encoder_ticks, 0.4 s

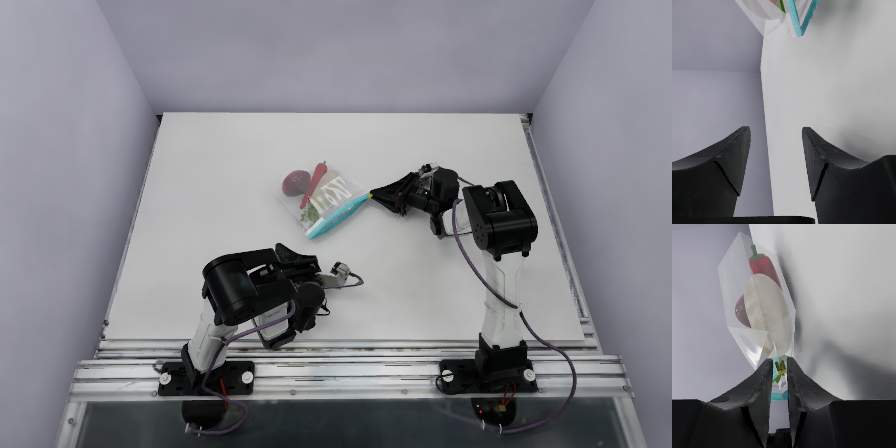R joints 9 131 59 53 -43 81, 461 -86 43, 57 78 -25, -20 -16 -97, 13. L joints -61 117 19 79 -64 62, 280 147 54, 99 8 -14, -12 -20 -97, 44. Camera -170 29 967, 50 -1 -86, -1 -100 0
2152,3538,2721,2650,1559,2967,13,1356,3378,2264,2948,1316,2758,44

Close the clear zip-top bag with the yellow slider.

2152,3537,2724,2646,1559,2967,7,1357,3371,2261,2969,1317,2761,44
